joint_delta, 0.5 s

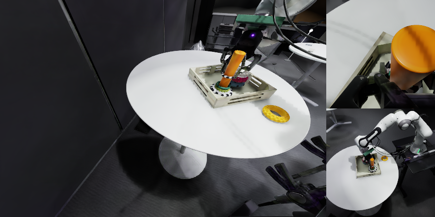R joints -4 46 -6 -86 42 101 44, 621 57 112, -25 63 -73, 94 33 -4, 58. Camera 344 496 350, 62 -30 -72, -42 -91 1

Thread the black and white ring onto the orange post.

R499534505512505530475460
